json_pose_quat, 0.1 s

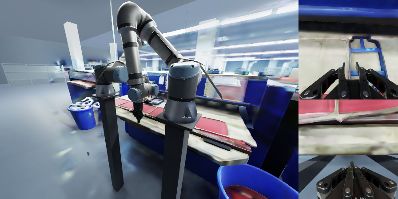R 93 41 79, 0 0 -100, 0 -100 0, 1. L 562 280 132, 41 4 -91, 8 -100 0, 40. Camera -426 -461 488, 76 58 -30, 61 -79 0
{"right": {"position": [0.093, 0.041, 0.079], "rotation": [0.000, 1.000, 0.002, -0.001], "gripper": 0.001}, "left": {"position": [0.562, 0.280, 0.132], "rotation": [0.011, -0.977, -0.039, -0.210], "gripper": 0.040}}

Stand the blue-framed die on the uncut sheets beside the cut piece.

{"right": {"rotation": [0.000, 1.000, 0.002, 0.000]}, "left": {"position": [0.572, 0.279, 0.100], "rotation": [0.011, -0.977, -0.042, -0.210], "gripper": 0.039}}
